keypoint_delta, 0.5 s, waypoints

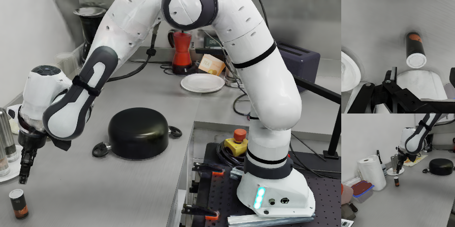R -427 676 825, -33 94 -7, 19 0 -98, 76. Camera 834, 0 50 87, 100 0 0

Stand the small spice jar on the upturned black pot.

R465599492500499496498499505
